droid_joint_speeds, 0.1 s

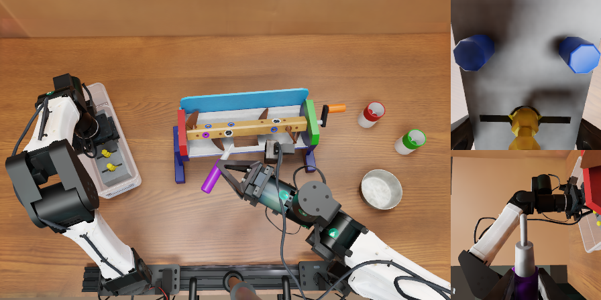R joints 48 54 28 23 -11 88, 211 36 302, 50 86 -2, 2 -3 -100, 18. L joints 20 118 84 -56 0 -6, 362 375 54, 0 -1 -100, 40 -91 1, 72. Camera 29 40 917, 33 -1 -94, -2 -100 1

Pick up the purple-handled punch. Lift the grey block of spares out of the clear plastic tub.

[0.04, 0.00, 0.03, -0.14, 0.10, -0.06, 0.96, 0.00, 0.00, 0.00, 0.00, 0.00, 0.00, 0.40]
